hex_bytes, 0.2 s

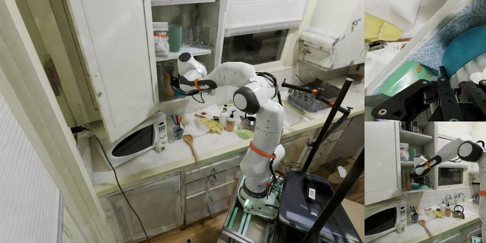R 31 692 1290, 5 85 53, -88 -21 43, 9. Camera 1095, 0 60 80, 100 0 0

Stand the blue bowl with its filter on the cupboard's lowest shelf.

8008008008008008009AB
